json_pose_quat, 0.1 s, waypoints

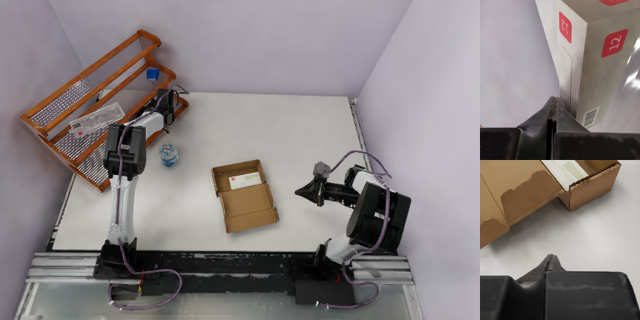R 233 -237 86, 30 91 -29, 95 -31 0, 0. L 556 383 61, 51 73 -45, -28 -35 -89, 0. Camera -184 1 969, 52 -4 -85, 0 -100 5
{"right": {"position": [0.233, -0.237, 0.086], "rotation": [0.349, -0.651, -0.472, -0.481], "gripper": 0.000}, "left": {"position": [0.556, 0.383, 0.061], "rotation": [0.503, -0.809, 0.264, -0.151], "gripper": 0.000}}

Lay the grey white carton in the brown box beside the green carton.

{"right": {"rotation": [0.349, -0.653, -0.472, -0.479]}, "left": {"position": [0.557, 0.374, 0.055], "rotation": [0.497, -0.808, 0.275, -0.157]}}
